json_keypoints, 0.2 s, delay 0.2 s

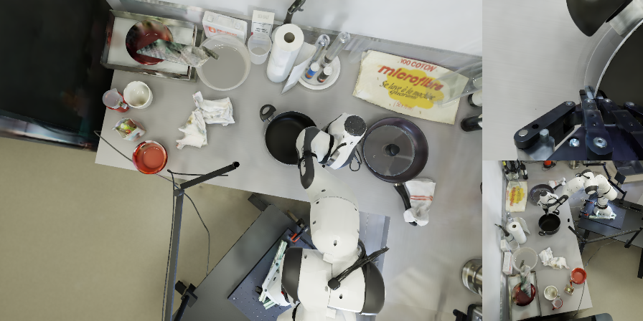R 542 327 83, 0 0 -100, -64 77 0, 4. Camera 212 496 1090, 3 3 -100, 66 -75 0
{"arm": {"points": [542.4, 327.6, 203.3, 550.0, 318.2, 83.3, 534.6, 336.6, 83.3]}}

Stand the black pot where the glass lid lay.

{"arm": {"points": [540.1, 299.7, 240.6, 546.8, 292.3, 120.5, 533.2, 307.1, 120.6]}}
